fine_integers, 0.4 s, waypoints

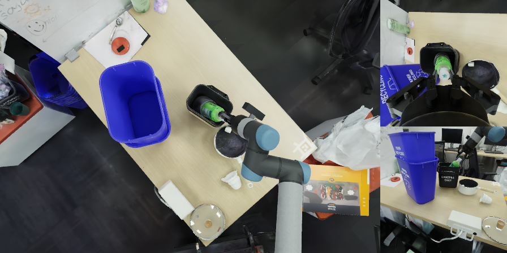R 763 -57 272, 42 31 -85, -54 -67 -51, 35. Camera 640 111 1457, 10 -2 -100, -19 -98 0
76312,-5663,27207,-24847,9331,-4016,3515

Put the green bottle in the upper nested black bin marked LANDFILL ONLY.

74984,-6596,29888,-24852,9329,-4022,8482
